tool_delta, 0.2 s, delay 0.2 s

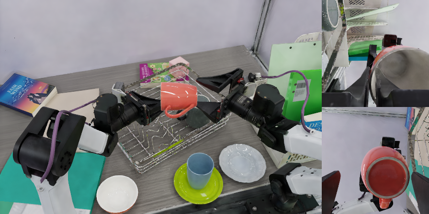R 118 631 670, -72 -2 70, 3 100 6, 93. L 11 686 677, 76 1 65, 0 -100 2, 6. Camera 890, 0 72 69, 100 0 0

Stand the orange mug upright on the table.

R511531501480481467500 L494505456526503523494
